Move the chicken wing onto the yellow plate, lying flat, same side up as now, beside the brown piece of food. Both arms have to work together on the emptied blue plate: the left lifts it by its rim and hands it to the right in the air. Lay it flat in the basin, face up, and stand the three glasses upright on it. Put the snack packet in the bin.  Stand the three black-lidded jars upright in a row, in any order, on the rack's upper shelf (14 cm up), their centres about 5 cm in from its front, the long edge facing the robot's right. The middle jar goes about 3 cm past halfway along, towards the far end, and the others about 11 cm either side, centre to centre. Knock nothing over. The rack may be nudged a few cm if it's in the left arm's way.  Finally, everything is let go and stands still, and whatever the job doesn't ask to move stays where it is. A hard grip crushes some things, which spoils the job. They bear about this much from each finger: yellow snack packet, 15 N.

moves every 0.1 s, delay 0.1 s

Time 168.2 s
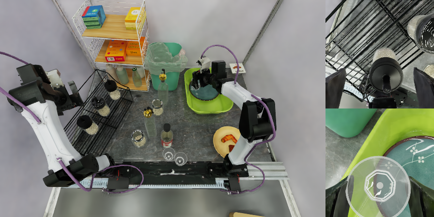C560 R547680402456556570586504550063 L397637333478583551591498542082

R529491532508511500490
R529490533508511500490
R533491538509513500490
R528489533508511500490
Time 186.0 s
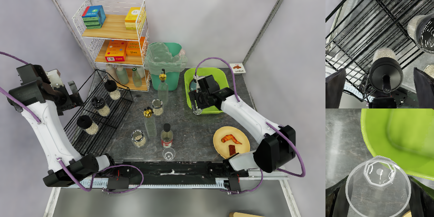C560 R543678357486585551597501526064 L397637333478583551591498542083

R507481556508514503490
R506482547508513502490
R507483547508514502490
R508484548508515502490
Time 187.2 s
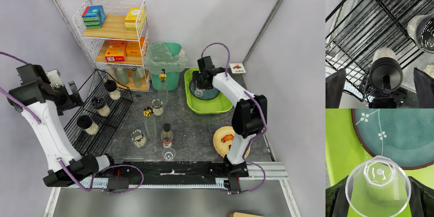C560 R552684392504585553600500492064 L397637333478583551591498542083

R511494550507519501490
R514501550506521500490
R516507543505522500490
R513502529504517499490
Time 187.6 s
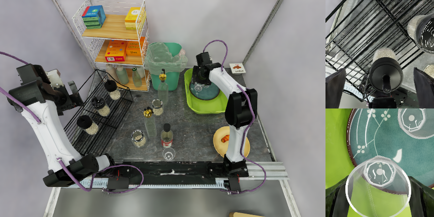C560 R554689407512583554597501477064 L397637333478583551591498542083

R511501520504515499490
R509499516505514499490
R507500515506511500490
R506503513506509500490
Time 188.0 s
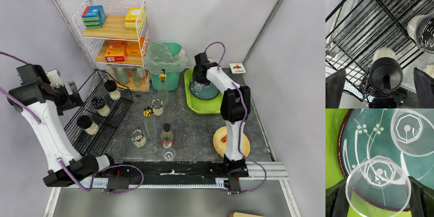C560 R555694410517584552595500469064 L397637333478583551591498542083

R504503512506507500490
R504503511506506499490
R504504509505505499490
R504505508505505499490
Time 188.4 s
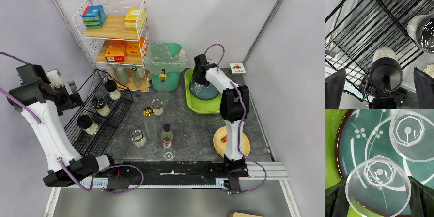C560 R556698411518584552594501466064 L397637333478583551591498542083

R504503508505505499490
R504501507504505499490
R504500506503504499490
R504501505502504499490
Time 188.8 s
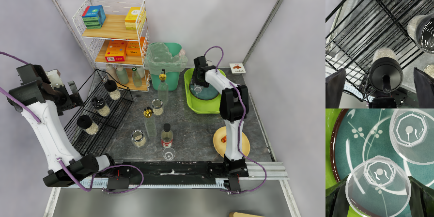C560 R556700410518584552594501466064 L397637333478583551591498542083

R504501505502504499490
R504500505502504499490
R503500505502504499490
R503500504502504499490
R503500504502504499490
R503500504502504499490
R502500504502503499490
R501500503502502499490
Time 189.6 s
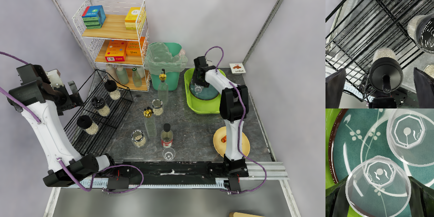C560 R557700411520583552593500463064 L397637333478583551591498542083

R500498503
R500498502
hold
hold
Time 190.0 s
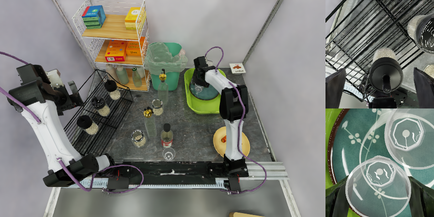C560 R557701412521583552593500462064 L397637333478583551591498542083

hold
hold
R500499500500500500521
R500499500500500500521
R500499500500500500520
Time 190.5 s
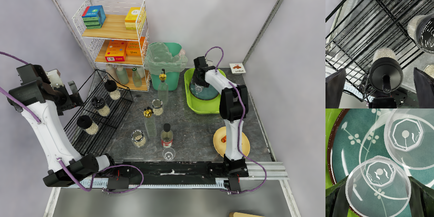C560 R557700412522582552592500462073 L397637333478583551591498542083

hold
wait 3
R499487498
R498476497
R497455493500498500500
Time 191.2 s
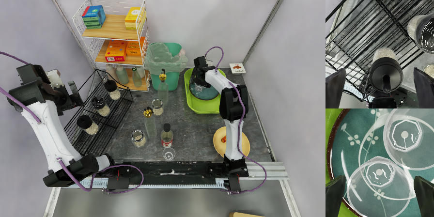C560 R557700412522582552592500462084 L397637333478583551591498542083

R495438489501497500500
R489432475502493501500
R482428462503488501500
R484441465503489501500
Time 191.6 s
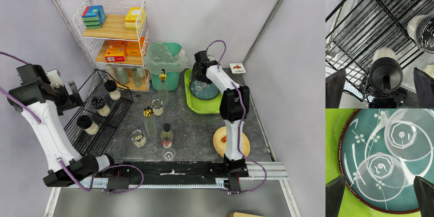C560 R556689411521582554593500463084 L397637333478583551591498542083

R481456461503487502500
R481476459502486502500
R479491451500483502500
R479488465502485502500
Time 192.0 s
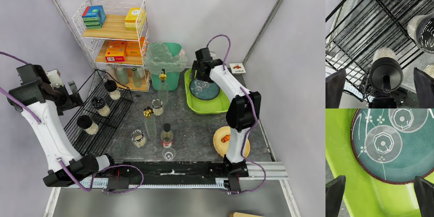C560 R552678397515581557596501473084 L397637333478583551591498542083

R477481469506485504500
R477479470508485504500
R478486459507483504500
R480486467506485504500
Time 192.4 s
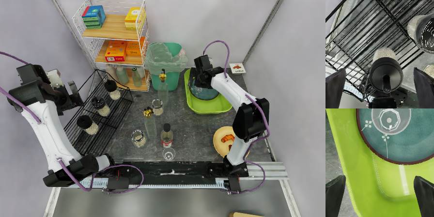C560 R547676386508580560599503484084 L397637333478583551591498542083

R481486468507485504500
R482489467508486504500
R482495457506484503500
R484493465505486502500
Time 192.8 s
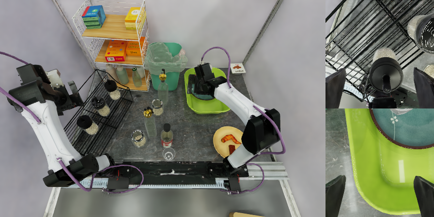C560 R544675377501577564600505493084 L397637333478583551591498542083

R484490468507486503500
R486494466507487503500
R486501456506485502500
R488498464505487502500
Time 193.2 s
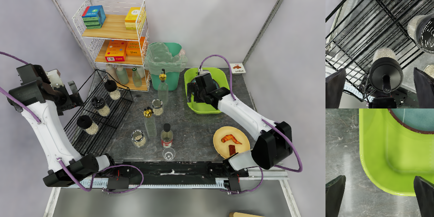C560 R541675365494574566600506503084 L397637333478583551591498542083

R487495466506487503500
R488497466506487503500
R487503456505485502500
R489502464504487501500
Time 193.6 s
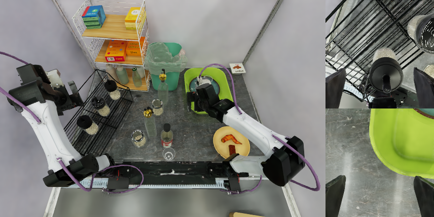C560 R538676352485571569599507515084 L397637333478583551591498542083

R488501465504487502500
R488503464504487502500
R488508456504486501500
R491505464504488501500
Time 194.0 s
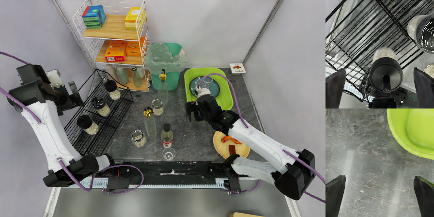C560 R535676340475568569596508528084 L397637333478583551591498542083

R491504466504490501500
R491507465503491500500
R489512458503489499500
R492510466502492500500
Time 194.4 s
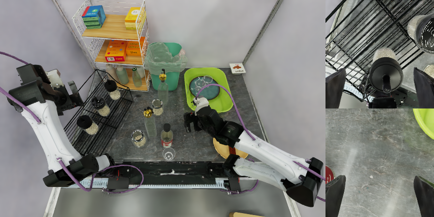C560 R531676330466564568592507539084 L397637333478583551591498542083

R494511468502494500500
R492513467502494499500
R488516461503492498500
R492513469502494498500
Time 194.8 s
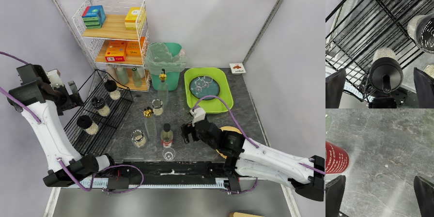C560 R525678317455561565585507552084 L397637333478583551591498542083

R492513474503497499500
R490514475504498499500
R484517468504495499500
R486514476504496500500
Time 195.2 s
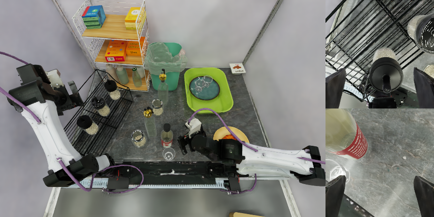C560 R521680308450559563581505559084 L397637333478583551591498542083

R484515481504498501500
R482515483504498502500
R480514480504497502500
R484510484503497503500
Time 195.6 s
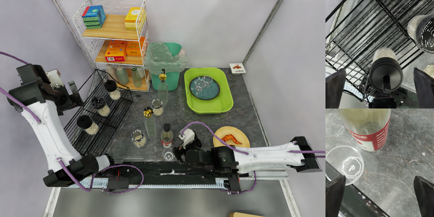C560 R514685299446558561575501566084 L397637333478583551591498542083

R487508490503499503500
R489508493502499503500
R490510492502498502500
R492511492502498502500
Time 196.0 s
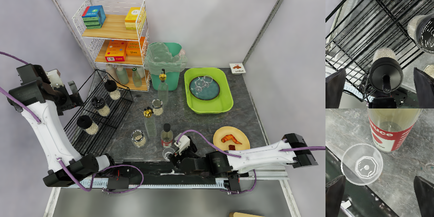C560 R509687295443556560573501568084 L397637333478583551591498542083

R494509494
R496507496
R497506497501500501500
R497507497501499501500
